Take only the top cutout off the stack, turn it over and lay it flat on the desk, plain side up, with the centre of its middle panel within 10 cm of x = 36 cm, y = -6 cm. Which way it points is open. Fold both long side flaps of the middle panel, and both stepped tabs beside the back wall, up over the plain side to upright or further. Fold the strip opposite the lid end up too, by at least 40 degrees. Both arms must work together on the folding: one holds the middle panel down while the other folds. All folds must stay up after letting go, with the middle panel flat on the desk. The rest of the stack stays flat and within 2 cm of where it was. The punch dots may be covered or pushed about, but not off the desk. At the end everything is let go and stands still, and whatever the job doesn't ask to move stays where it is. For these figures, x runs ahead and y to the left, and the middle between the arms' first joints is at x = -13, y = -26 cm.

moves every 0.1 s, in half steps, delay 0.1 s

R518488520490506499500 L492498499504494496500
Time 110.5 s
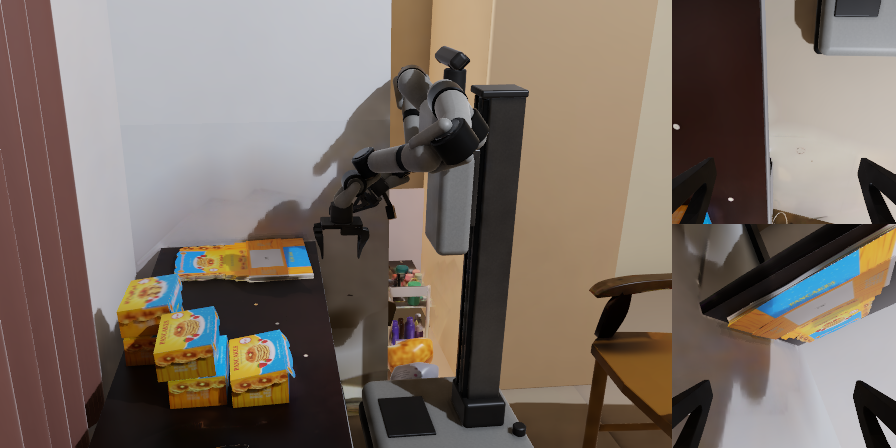C520 R508670751424565496476466409089e561578812 L502669656498600499599502511089e562582609

R534474540480514498500 L486498500511486491500
R528482539488514499500 L488498499509490495500
R528484539490514501500 L498504502509490491500
R542484539482514502500 L496506504513486487500e489494505
R534490536488512501500 L490502501509490493500e489490507
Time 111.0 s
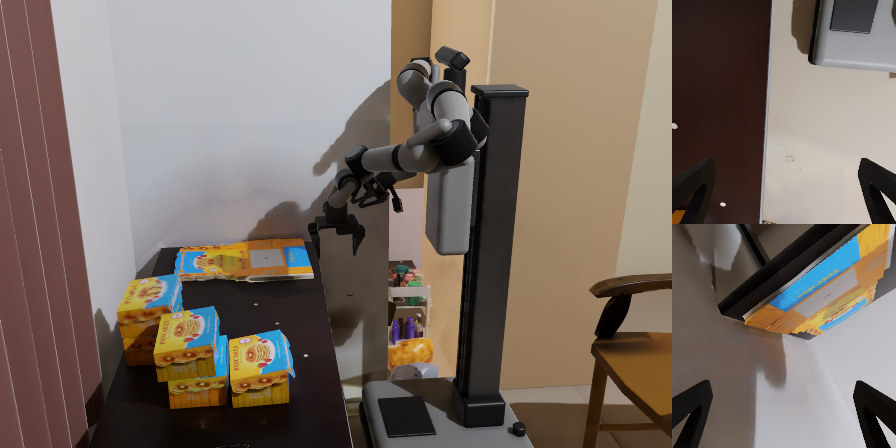C520 R516666758424565493469454417089e568572811 L499668656502600505598497520089e561582609

R533500526489514505500 L484494502508492497500
R544506525483520508500 L485496510515488494500
R557532512481522510500 L477496506515484492500
R547542497480522516500 L483500504515486492500
R529558471478520518500 L487502511517486490500
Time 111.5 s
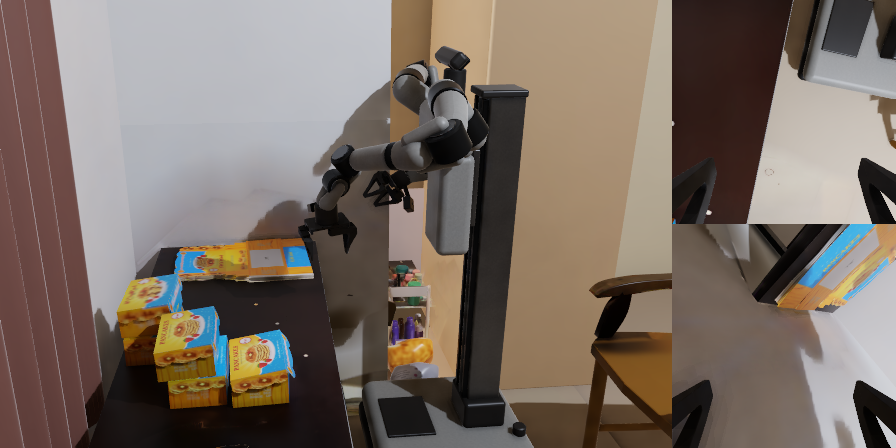C520 R526668767418557500459442429089e566578812 L494667655505599514594490531089e559582609

R516564467482522518500e509672509 L487502511517484490500
R492562461482522516500e566656507 L487502513515486490500
R489570473486528515500e589648498 L488502515513486489500
R502566484491524507500e579622490 L493502511511490491500
R488556481491524505500e558604480 L495502513511492493500
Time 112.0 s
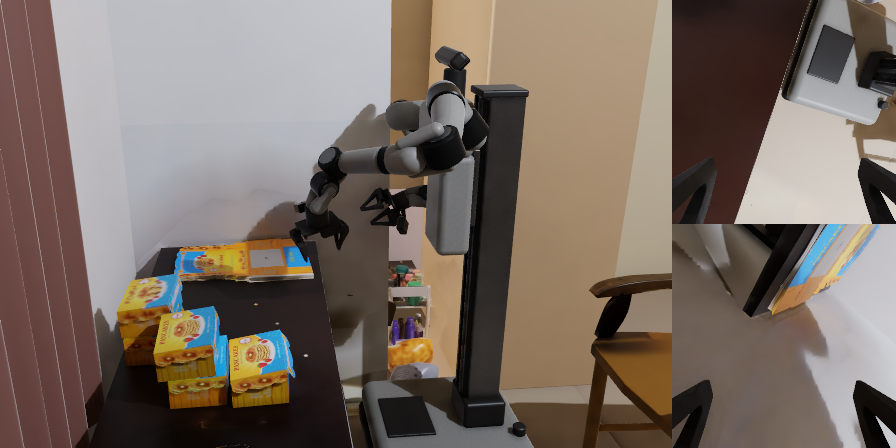C520 R522679762409542507462427443089e565611813 L490667656509596526589481541089e556586610

R472546477490522501500 L494504515511490491500
R448528480491516507500 L492504515511488491500
R431516483493516509500 L495504513511488493500
R429512482495516506500 L497504512511490493500
R423508484495516506500e513552471 L495504512511490493500
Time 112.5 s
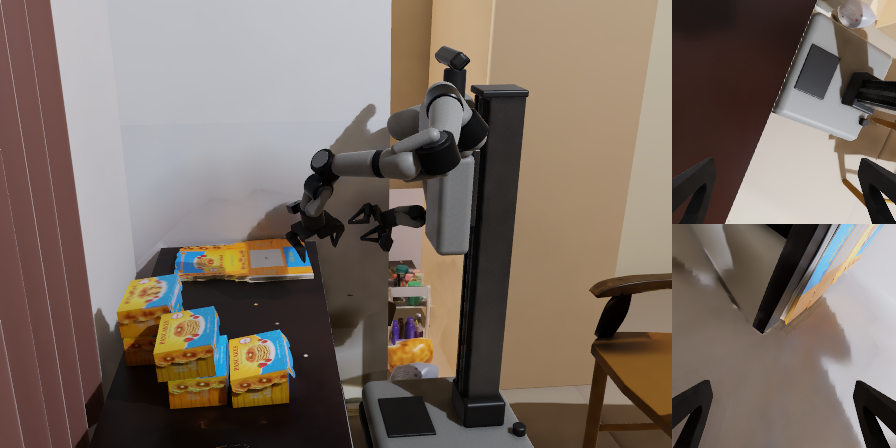C520 R511689758410539521456423454089e572630808 L488667659511593534584472547089e554589610

R451502487495508506500e522536482 L497502508507492495500
R463506486492510499500 L497502508507492495500
R452512483492514497500 L495502510509490495500
R423502486492518503500 L495502510511488493500
R449494488496510504500e511536471 L499504508509492495500
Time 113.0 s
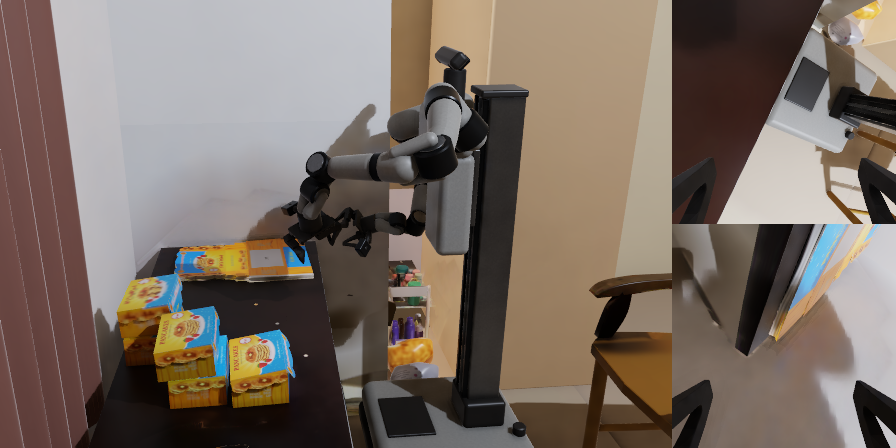C520 R496691756412538530453420462089e573640801 L487668660512590541579466551089e553591610

R453498485492510501500e516540465 L497504510507492495500
R448506480488516499500 L495502512509488495500
R440504477486518498500 L493502511511488495500
R432496479484518502500 L497504512511488493500
R428496476482520502500 L497506514511486491500
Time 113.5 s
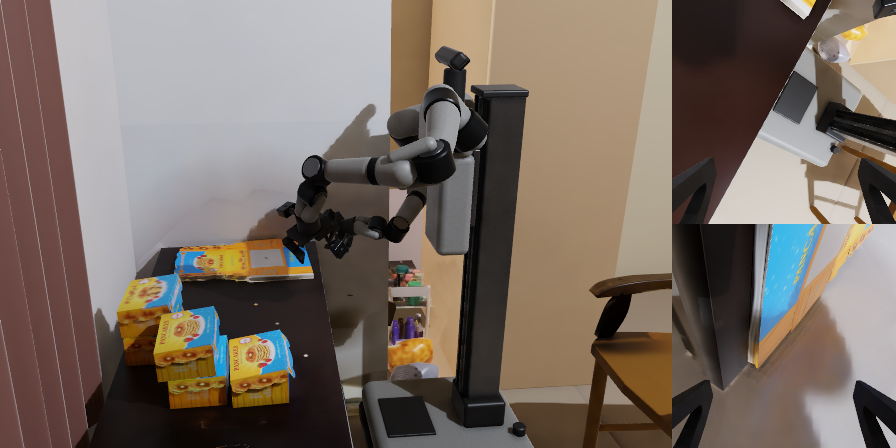C520 R482691752416540537450417474089e573651791 L485668662512587548573460555089e552593610

R440496477484518500500e485540436 L495504513511490493500
R440496475480518498500e481536434 L495504513511488493500
R439502473474522495500 L496504518513486491500
R452502477478516498500 L497504514511490493500
R446492478476514497483 L497506514511488493500
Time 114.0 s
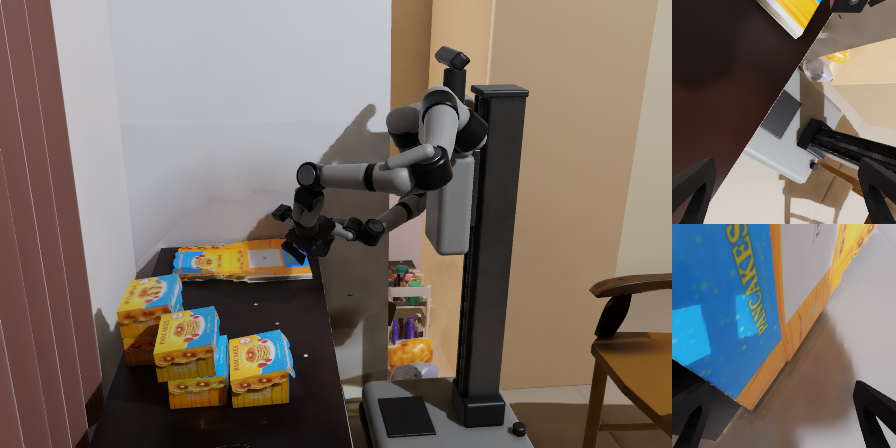C520 R468693747424548544445416497089e566659775 L484669665511582556565451558089e551597611

R440494479475516493483 L492504517513484491500
R430488480469516493468 L492506521515482492500
R430484480469514493477 L495506524515484492500
R435490485471514491466 L496508522515484490500
R441502486469512487479 L494506521515482490500
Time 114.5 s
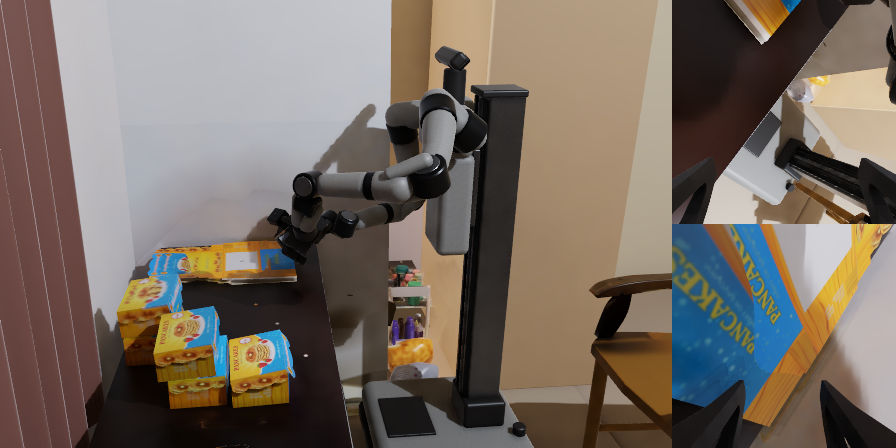C520 R454693744435564540440424525042e557661764 L482670669508575566553441561089e550602612

R465518488481506492490 L491506523515482490500
R485528494494502499500 L493506523515484490500
R512548483 L493506523515484492500
R529554477 L494506521515484492500
R532550467 L492506521515482492500
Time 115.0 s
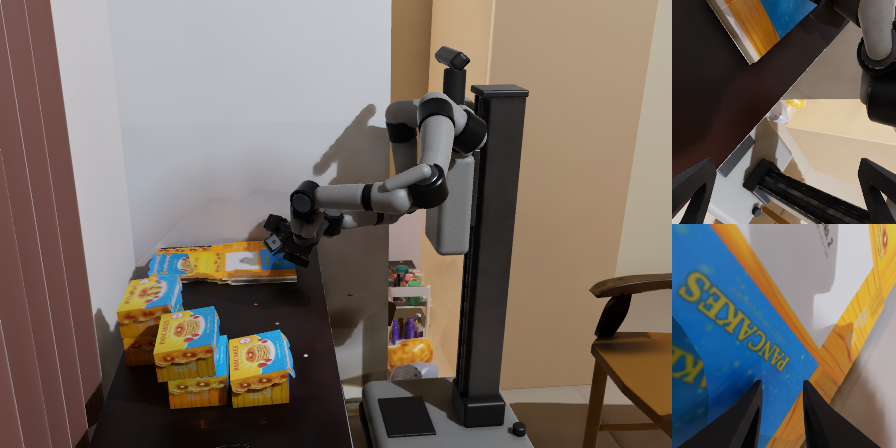C520 R448699742439570537439428534025e553661757 L480671674503566575540430560089e549608613

R539562458496500496500 L490506521515482492500
R540560450493498489500 L487504523515482492500e497512506
R538556444490496485500 L485504523515482492500e500510504
R538554444490494483500 L489506523515482492500
R538554448490494481500 L489504525517482494500
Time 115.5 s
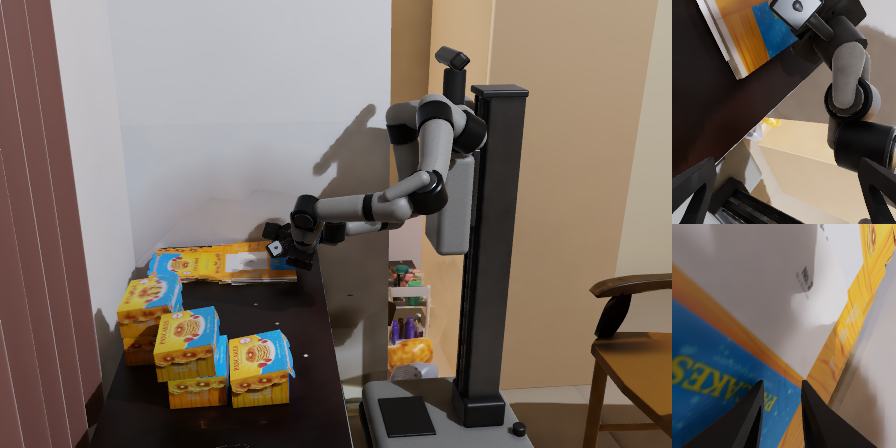C520 R449700739434563541446423533023e555662751 L478672679496557582525421556089e549612614

R537554454490496481500 L491508523515482492500
R537554456490496481500 L494510521515482492500
R535554456490496481500 L491508523515484492500
R535554457490494481500 L493510523515484492500
R535554457488494483500 L491508523515482492500
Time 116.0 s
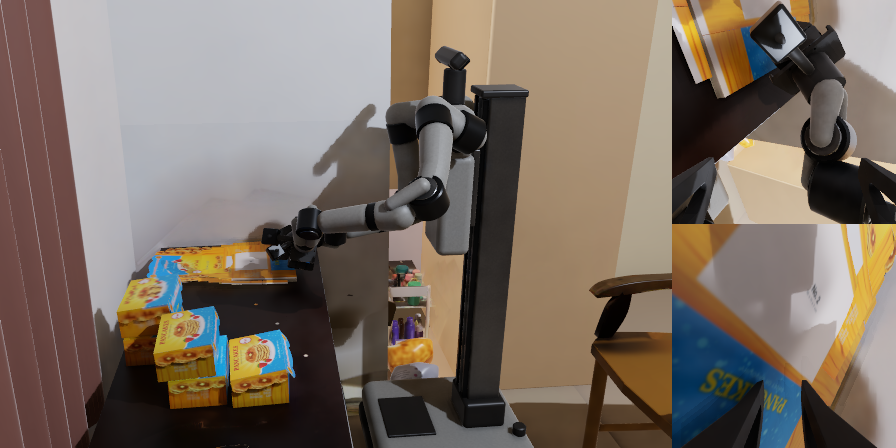C520 R450700735434563541446423533023e554662749 L476673684487548587512414549089e550616614

R537554460488494483500 L491508523515482490500
R523534476490494481500 L491508523515482490500
R509512493490494481500 L492508521515482492500
R497490506492496485500 L490514519509488495500
R485468523497498492500e487494525 L488520519504496496500
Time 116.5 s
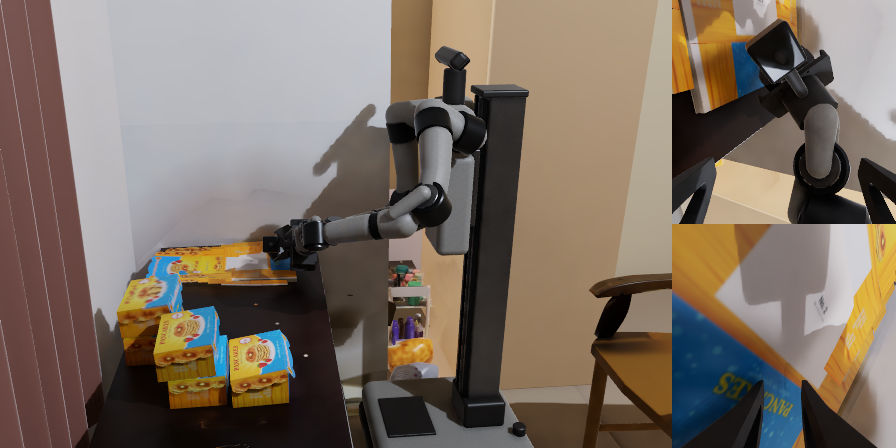C520 R450700733438569536440428536024e554662751 L473674689478539589500408540089e551620616

R502452520501488508500e521504547 L482518520
R521444512502476520500 L482518516
R552476506502468518500 L486516517
R565506509502470516500 L486518519
R571514510502470518500 L486516519
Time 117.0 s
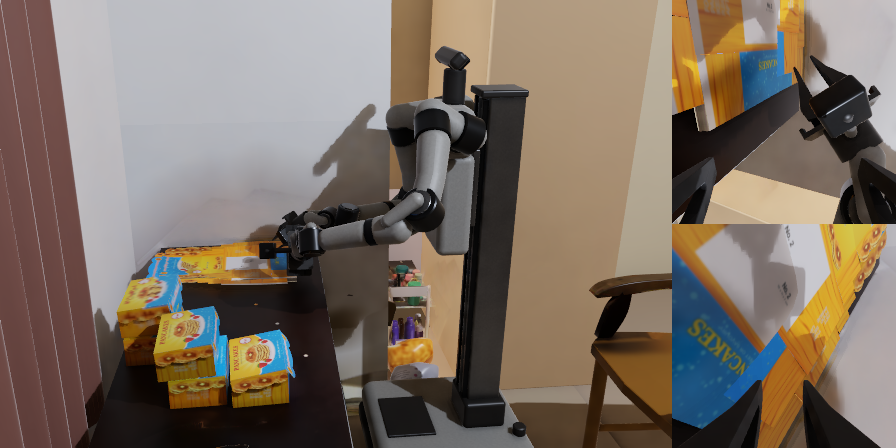C520 R455690735426563524443422526025e562662764 L470680692477539589497408539089e548624620

R572510508502470518500 L484514518
R573510512504472519500 L482512518
R572508508502472518500 L482510516
R548508505501482508500e537474550 L487502511
R538506502501484508500e521474545 L489502509
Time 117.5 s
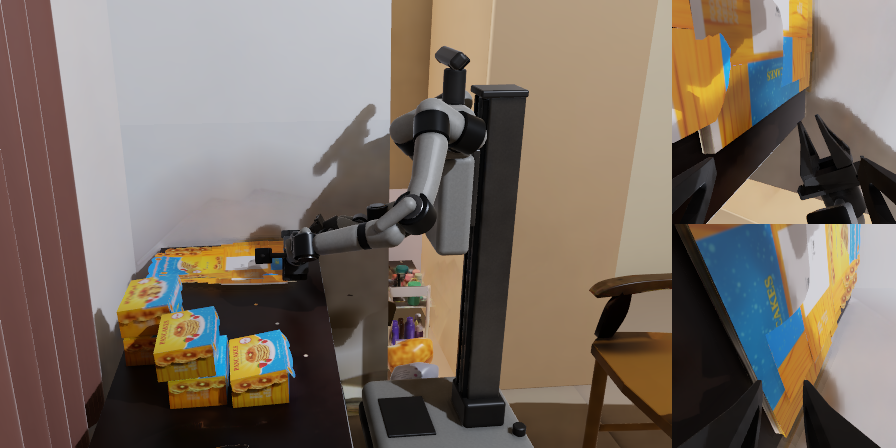C520 R471692737413549504451414513025e583658780 L467684696478539589497408539089e544628625

R534494502500484514500 L487504509
R540502504503484510500 L487504511
R532508499502488504500 L491500509
R518504500501488508500 L491500505
R514506500499488508500e491480531 L492500503
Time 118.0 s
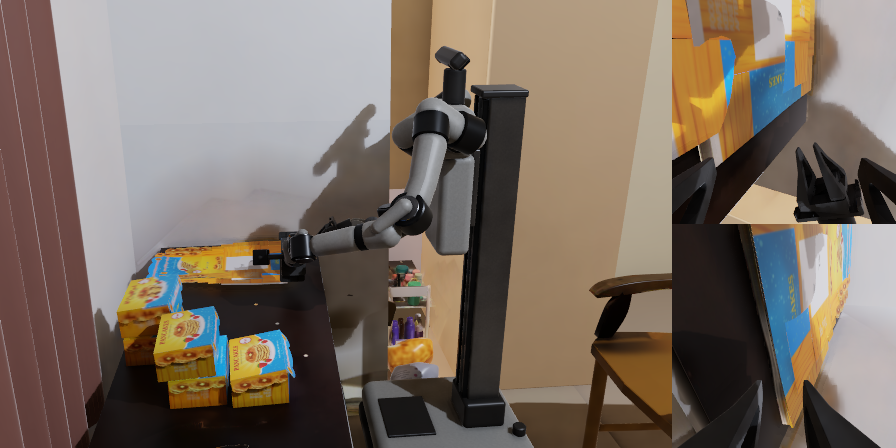C520 R479693737409542494458410507025e589652789 L465686698478539589497408539089e543629627

R514512502499490506500e485480531 L491500505
R510510501501492506500 L491498505
R506504501501494506500 L491498505
R506506501502494504500 L494498503
R508510501502492504500e490488515 L494498503
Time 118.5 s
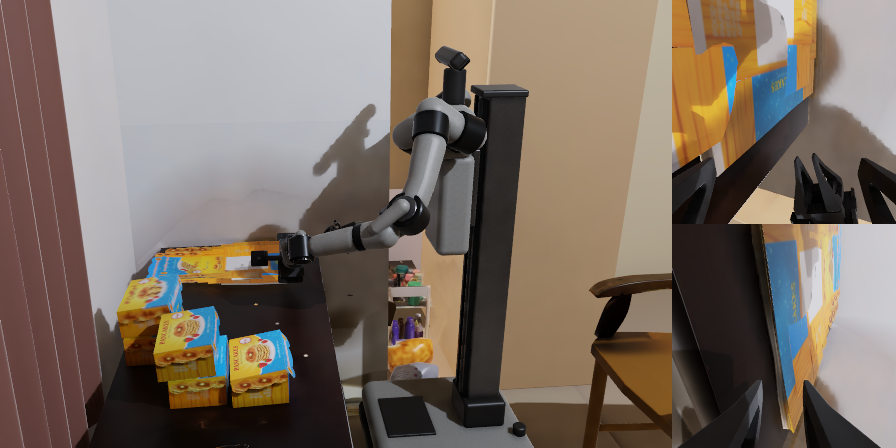C520 R482695737408537487463407505025e588649793 L464687699477539589497408539089e541630629

R510510501502492504500e490488517 L494500503
R504504500 L494498501
L496496502
L496496500
L496496500
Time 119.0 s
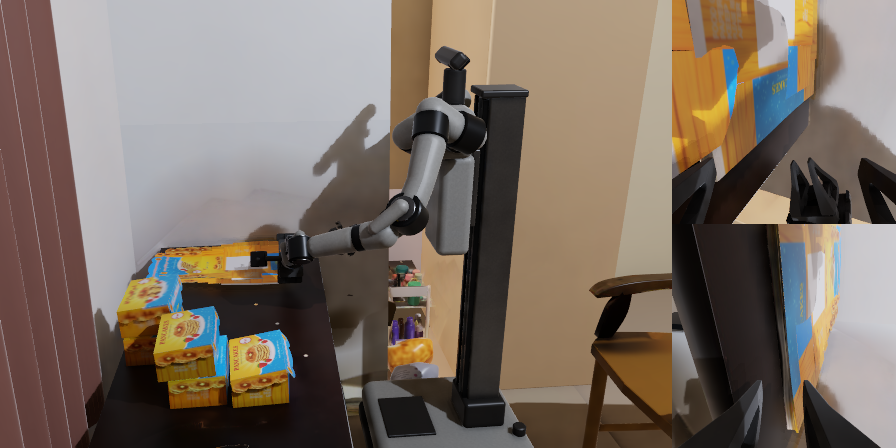C520 R483696738408535485464407503025e587648795 L463688699477539589497408539089e541630629

hold
hold
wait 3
R490496499487506493500 L499498494
R480492498473514485500 L499496488
R472486499467516484494 L498494482
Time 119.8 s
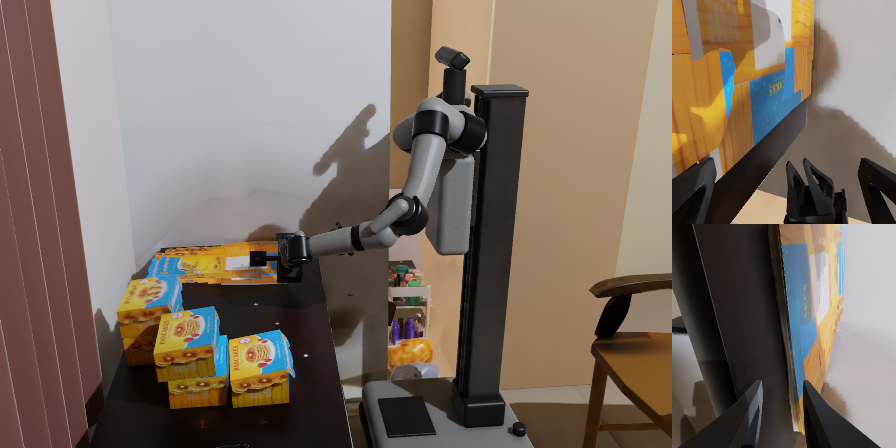C520 R483697737409538484460409509025e587648795 L463687699477537590498407538089e541630629

R470484499467518484494 L498496482
R472488499468516482493 L496498477
R472486497467518484500e492516483 L496500477
R472488503469518485494e490516481 L494500479
R474488499467518484500 L492502481498502502500
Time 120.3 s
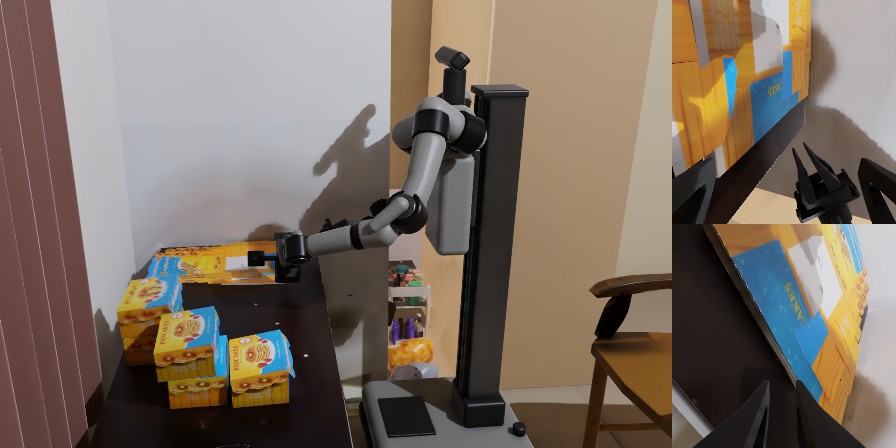C520 R477695737413547485451422539016e586652791 L462686696478537590498407538089e540628629

R476492499468518482500 L492504483
R480494498468518482500 L489502487
R480494500468518482500 L489500491
R482496498468516482500 L487500489
R482498498468516482500e493518467 L487500489
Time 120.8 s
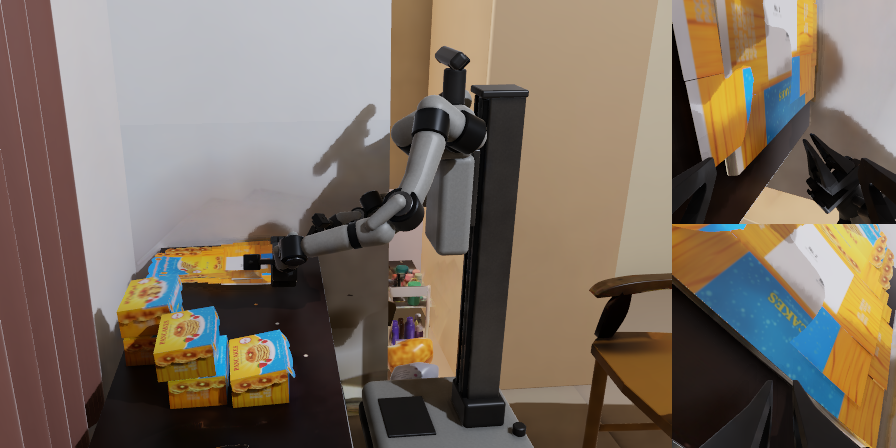C520 R472694736419556482448445565012e586657783 L459687691478538590499408539089e538627630

R482500498468518482500 L487500491
R484500498467518484500 L489502491502502500500
R486502497466516482500 L489502489
R490504497466516482500 L492500495
R490504499468518482500 L496498502
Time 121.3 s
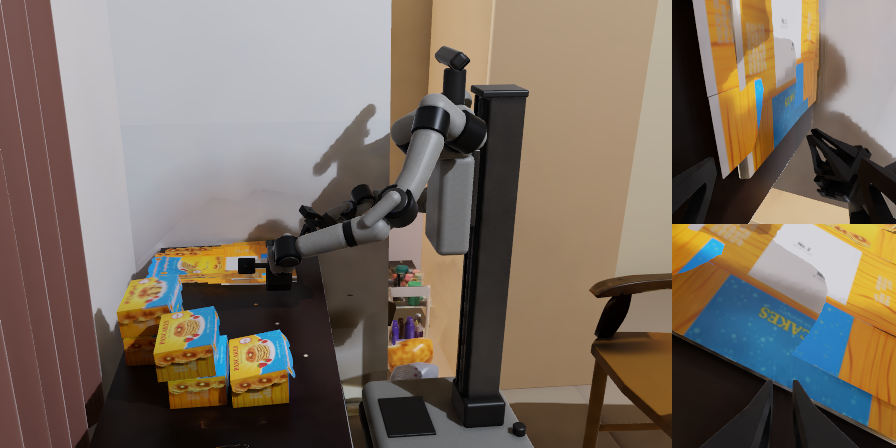C520 R468694735425561476452474584012e585662773 L457688688479538590499408538089e535626632

R484514498468518480500
R476522495466516480500
R482524496479510490500
R494524497492504497500
R504526500
